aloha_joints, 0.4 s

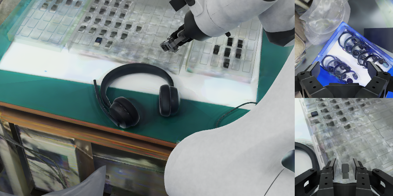R joints -68 45 30 -105 -142 203 34, 539 -488 64, 58 21 -79, 32 -95 -1, 30. L joints -1 -41 0 -153 0 113 46, 335 244 312, 2 0 -100, -100 3 -2, 85. Camera -178 17 874, 56 -34 -76, -52 -85 0
[-0.009, -0.718, -0.009, -2.667, -0.005, 1.968, 0.797, 1.00, -1.190, 0.790, 0.527, -1.830, -2.487, 3.544, 0.596, 0.35]

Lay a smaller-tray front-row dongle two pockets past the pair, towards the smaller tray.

[-0.009, -0.718, -0.009, -2.667, -0.005, 1.968, 0.797, 1.00, -0.848, 0.683, 0.243, -1.765, -2.581, 3.600, 0.830, 0.35]
